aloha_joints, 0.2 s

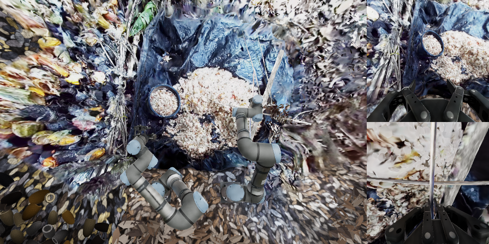R joints -94 -125 -87 -63 87 3, 634 -479 132, -11 -5 -99, -13 -99 7, 14. L joints -44 -53 -111 -86 70 42, 374 335 517, 47 -3 -88, -1 -100 3, 88. Camera 13 5 1970, 30 5 -95, 2 -100 -5
[-0.776, -0.932, -1.944, -1.501, 1.215, 0.730, 1.00, -1.646, -2.189, -1.527, -1.100, 1.512, 0.052, 0.16]

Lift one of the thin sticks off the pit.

[-0.776, -0.932, -1.944, -1.501, 1.215, 0.730, 1.00, -1.645, -2.152, -1.507, -1.158, 1.512, 0.053, 0.00]
